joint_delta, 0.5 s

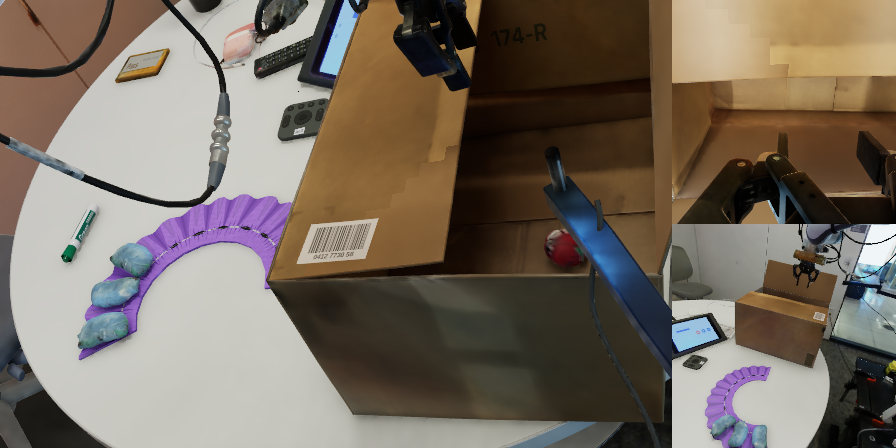R joints 7 20 -33 -96 6 119 57, 619 -266 366, 5 -13 -99, 99 10 3, 55. Camera -4 -561 871, 56 48 -67, 31 -88 -36

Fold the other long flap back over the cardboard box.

R426577471700453416448499
